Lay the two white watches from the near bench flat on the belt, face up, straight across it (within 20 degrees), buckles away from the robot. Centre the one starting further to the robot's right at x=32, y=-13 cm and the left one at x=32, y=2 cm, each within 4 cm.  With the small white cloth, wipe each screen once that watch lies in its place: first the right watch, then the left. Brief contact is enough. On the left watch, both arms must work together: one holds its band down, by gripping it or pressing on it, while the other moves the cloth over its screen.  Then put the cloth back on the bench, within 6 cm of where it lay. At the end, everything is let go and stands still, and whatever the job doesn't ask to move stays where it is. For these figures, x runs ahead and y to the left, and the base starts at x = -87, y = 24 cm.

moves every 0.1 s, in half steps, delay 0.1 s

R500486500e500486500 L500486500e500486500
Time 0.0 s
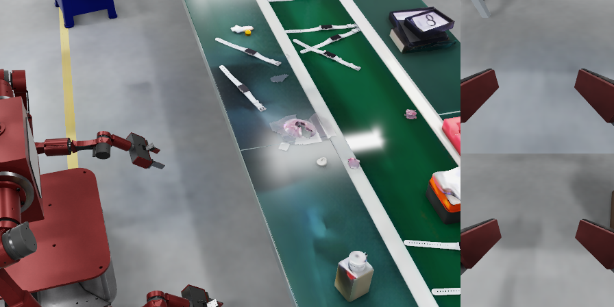C543 R495978553572567517525498403092e367940516 L426986760573565522528501404092e296943726 E500510

R500468500e500472500 L503470495e501472498
R500460500e500464500 L504462493e501464498
R500462500e500464500 L501462496e501464498
R502462499e501464498 L501464498e500464500
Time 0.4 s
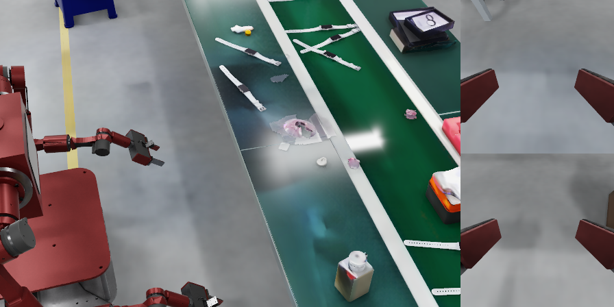C543 R495974553572567517525498403092e367937516 L426981760573565522528502404092e296939726 E500510

R500464500e501464498 L501464498e500464500
R500464500e500466500 L501464498e501466498
R500464500e500466500 L501464498e501466498
R500464500e500464500 L501464498e500464500
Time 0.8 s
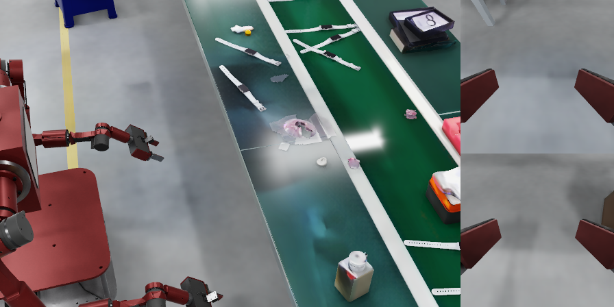C543 R495967553572567517525498403092e367930516 L426974760573565522528502404092e296932726 E500510

R500464500e500464500 L501464498e500464500
R500464500e500464500 L501464498e500464500
R500464500e500464500 L502464499e501464498
R500464500e500464500 L502464499e501464498
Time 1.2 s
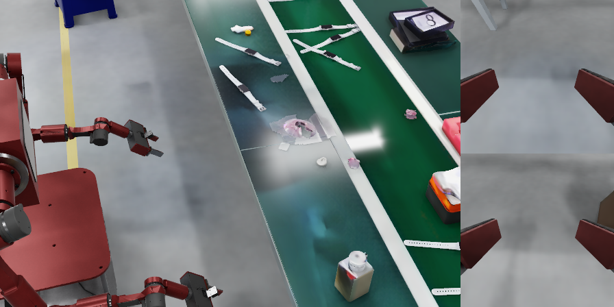C543 R495960553572567517525498403092e367923516 L426967760573565522528502404092e296925726 E500510

R500464500e500464500 L501464496e500464500
R500464500e500464500 L501464496e500464500
R500464500e500464500 L501464498e501466498
R500464500e500466500 L501464498e501466498
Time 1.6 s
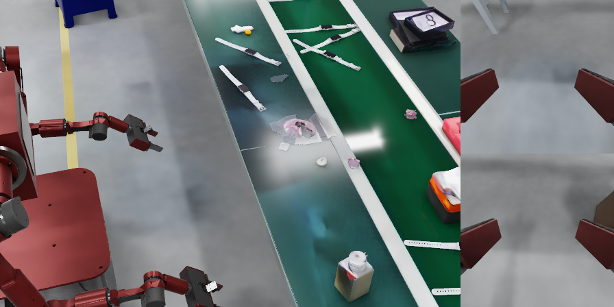C543 R495952553572567517525498403092e367915516 L426959760573565522528502404092e296917726 E500510

R500464500e500464500 L501464498e500464500
R500464500e500464500 L501464498e500464500
R500464500e500464500 L501462498e500464500
R500466500e500464500 L502464499e500464500
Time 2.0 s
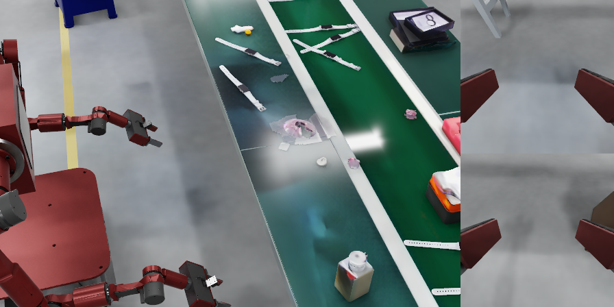C543 R495945553572567517525498403092e367908516 L426952760573565522528502404092e296910726 E500510

R500464500e500464500 L502464499e501464498
R500464500e500464500 L501464498e501466498
R500464500e500466500 L501464496e500466500
R500464500e500464500 L501464496e500464500
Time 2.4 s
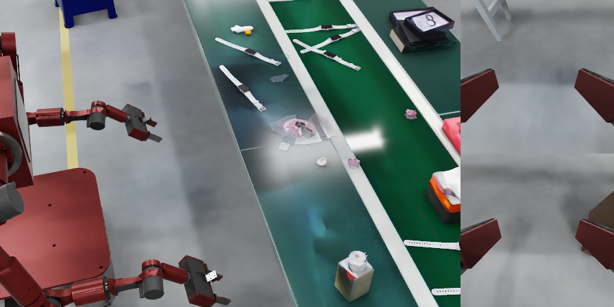C543 R495938553573567517525498403092e367901516 L426946760573565522528502404092e296903726 E500510

R500464500e500464500 L501464498e501464498
R500466500e500464500 L501462498e501464498
R501466498e500464500 L501464498e500464500
R501464498e500464500 L501464498e500464500
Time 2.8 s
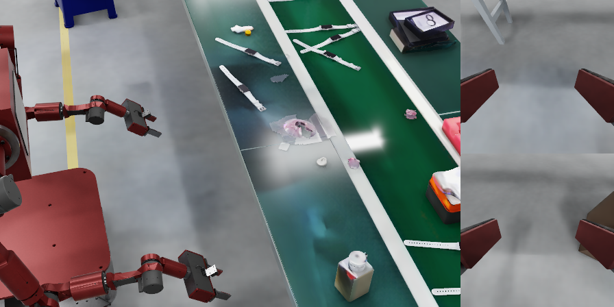C543 R495931553573567517525498403092e367894516 L426938760573565522528502404092e296896726 E500510

R500464500e500464500 L501464498e500464500
R500464500e500464500 L501464498e500464500
R500464500e500466500 L501464498e501466498
R500464500e500466500 L502464499e501466498
